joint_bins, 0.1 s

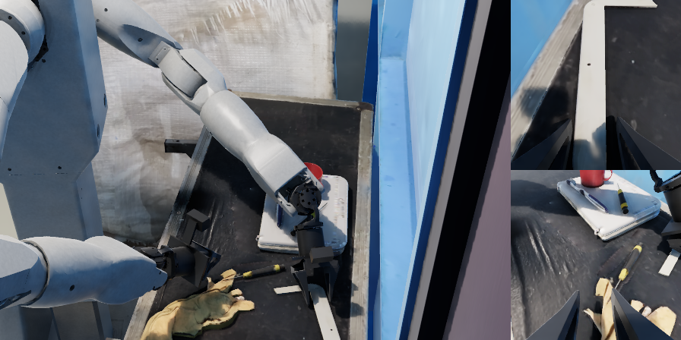R joints -30 -82 86 121 -50 10 -5, 359 -230 83, 58 64 -50, 74 -67 -1, 32. L joints 48 2 -76 -55 26 23 31, 582 -301 16, 8 -72 -69, -99 -11 0, 46. Camera 384 -1293 1139, 5 79 -62, 100 -7 0

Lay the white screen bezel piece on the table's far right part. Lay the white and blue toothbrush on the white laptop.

128 128 128 128 128 128 128 90 128 129 128 127 128 129 128 132
